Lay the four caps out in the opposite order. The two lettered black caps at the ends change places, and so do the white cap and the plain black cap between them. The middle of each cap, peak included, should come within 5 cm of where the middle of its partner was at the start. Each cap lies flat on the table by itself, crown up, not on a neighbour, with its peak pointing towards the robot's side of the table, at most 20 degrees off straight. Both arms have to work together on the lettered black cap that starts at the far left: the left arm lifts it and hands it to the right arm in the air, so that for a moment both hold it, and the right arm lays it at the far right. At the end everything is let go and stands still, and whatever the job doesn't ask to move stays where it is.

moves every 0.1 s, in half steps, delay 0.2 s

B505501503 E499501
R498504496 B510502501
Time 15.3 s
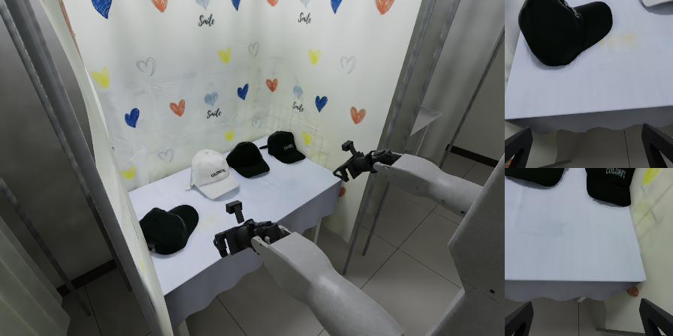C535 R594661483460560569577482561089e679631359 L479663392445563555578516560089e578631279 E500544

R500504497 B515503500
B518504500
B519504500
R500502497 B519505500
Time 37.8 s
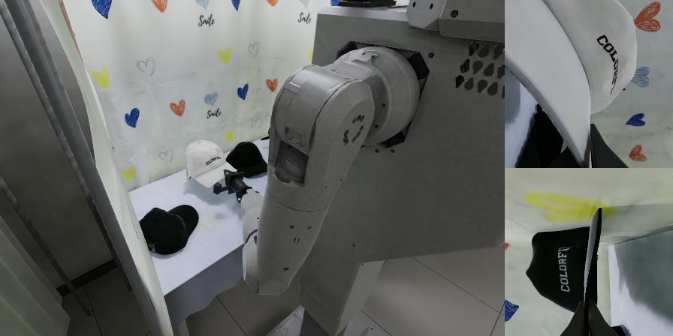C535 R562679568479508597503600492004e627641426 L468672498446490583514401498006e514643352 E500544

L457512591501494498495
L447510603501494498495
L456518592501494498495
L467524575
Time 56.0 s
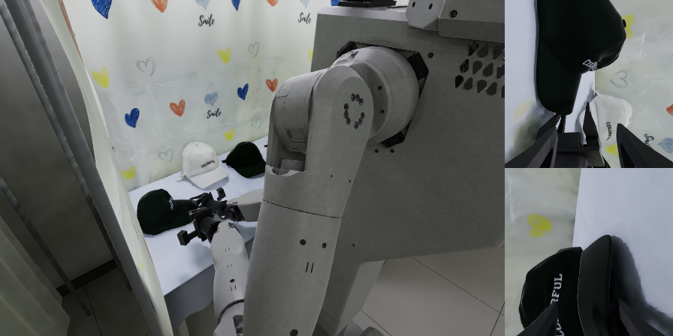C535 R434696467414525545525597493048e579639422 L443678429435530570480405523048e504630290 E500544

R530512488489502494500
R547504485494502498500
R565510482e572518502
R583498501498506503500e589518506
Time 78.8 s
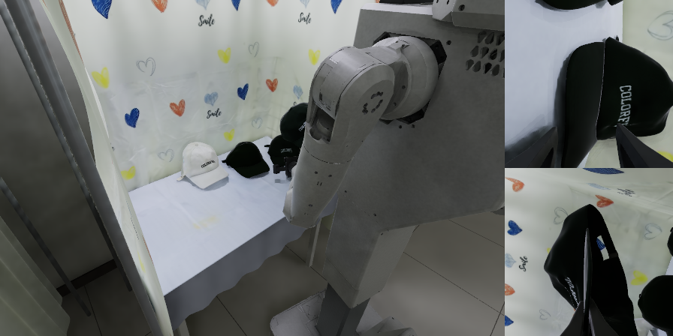C535 R581634518453477585503596528004e687632400 L545698550478537590491407536047e543641400 E500544

L509510505e489498512
L507512504e487498512
L502512505
L500500500
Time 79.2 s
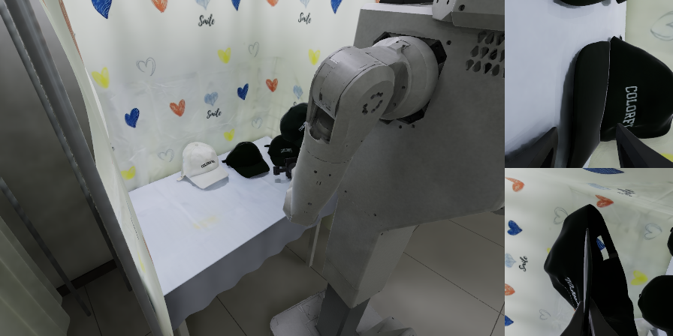C535 R581634518453477585503596528004e687632400 L546700551478536591491407535047e543640401 E500544

L500500500
hold
L500504500
L500500504
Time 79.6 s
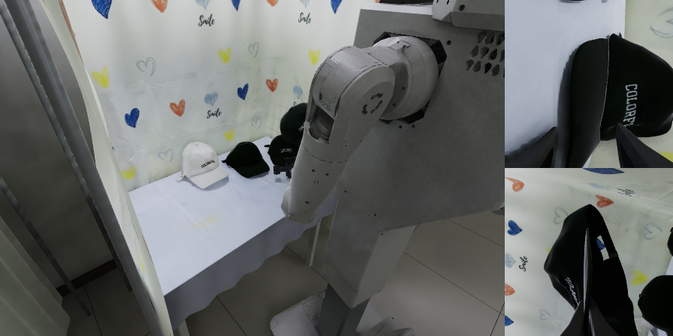C535 R581634518453477585503596528004e687632400 L546700552479536591491407535047e542640403 E500544

L499498511
L495500522
L493498535
L496500538
L495500540
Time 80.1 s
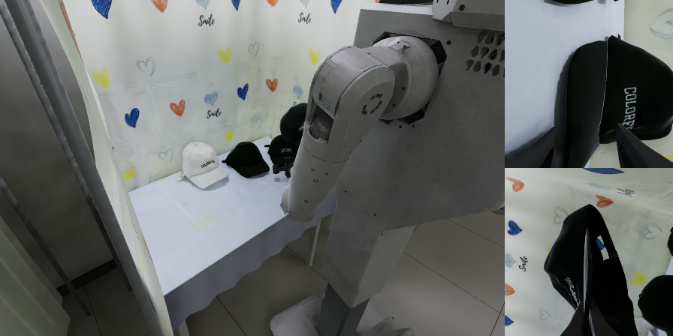C535 R581634518453477585503596528004e687632400 L545700554479536591492407535047e542639404 E500544

L498496526503500499500e491488531
L503492513504500500500e486494515
L499486502511500505460
L497484496517500506460
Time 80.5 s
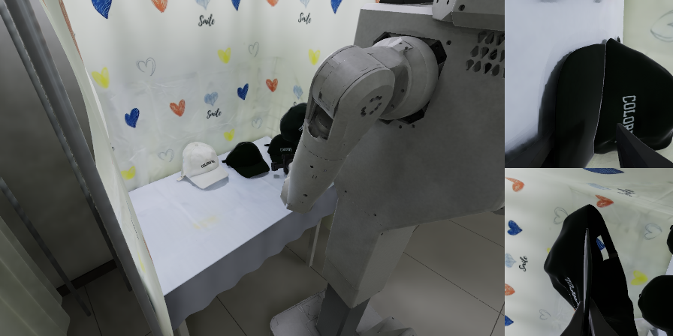C535 R581634518453477585503596528004e687632400 L544699560479536591490407535047e542637411 E500544

L505470487520500506466
L512458477519502507486
L509454482516500508494
L506448496516500508495
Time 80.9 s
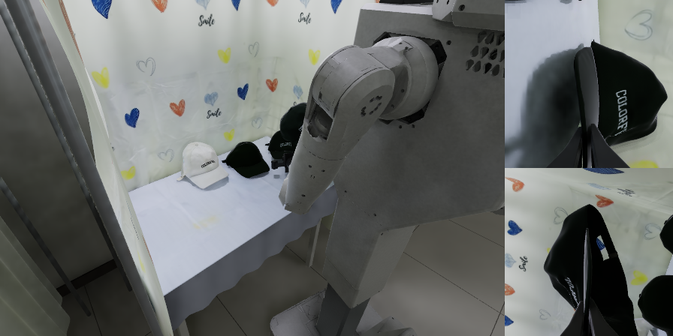C535 R581634518453477585503596528004e687632400 L544692560477523595494403522006e541637409 E500544

L505442507517502506500e481500497
L506438510521502508500e479498501
L499452511515502505500
L498476508505500503496
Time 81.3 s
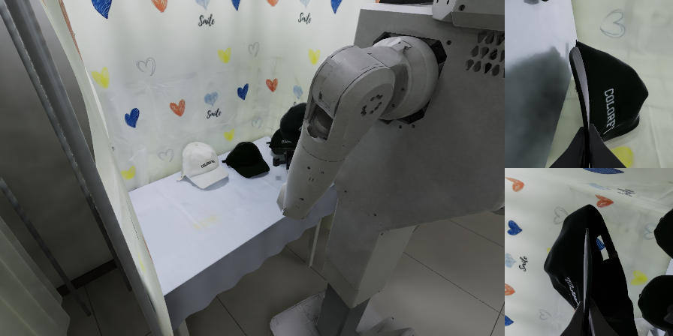C535 R581634518453477585503596528004e687632400 L545684558477513596499401513004e539639405 E500544

L500490504
L501496503
L501496503
L503496504
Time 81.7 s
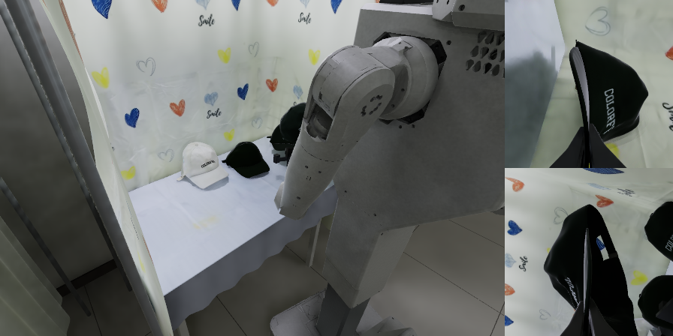C535 R581634518453477585503596528004e687632400 L545680559477509597501400509004e537639405 E500544

L503496504
L501496503
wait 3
L502498501e514504498
L501496503e543508491
L503500499e567508487
L515510492e564508485
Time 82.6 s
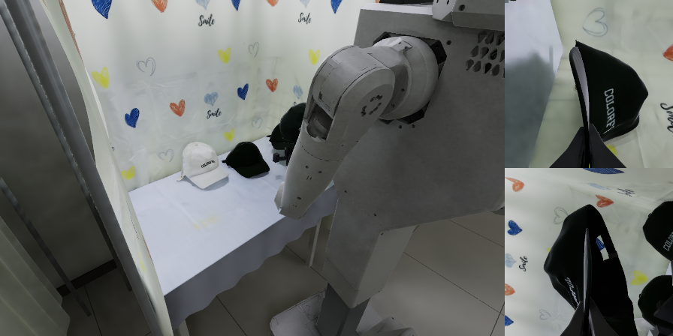C535 R581634518453477585503596528004e687632400 L544678560477507597502400508004e538639405 E500544

L525516490e537506490
L519514494
L505508498
hold
